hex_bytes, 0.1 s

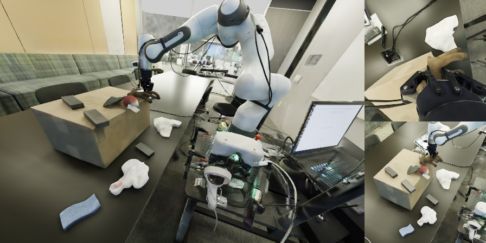R -216 309 821, 1 100 0, 74 0 -67, 39. Camera 595, 8 53 85, 99 -15 0

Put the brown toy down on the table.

7FF8007DA800800800FFF
